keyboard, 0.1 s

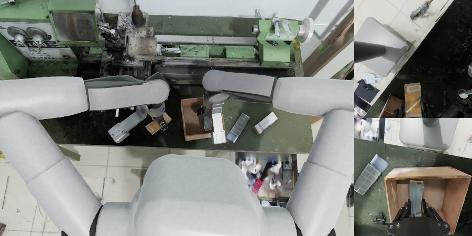R 115 907 305, 0 100 1, -99 0 -11, 23. L -66 836 257, 0 100 0, -62 0 79, 37. Camera 971, 0 95 31, 100 0 0

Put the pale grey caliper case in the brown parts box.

R> f6 x12 L> x12
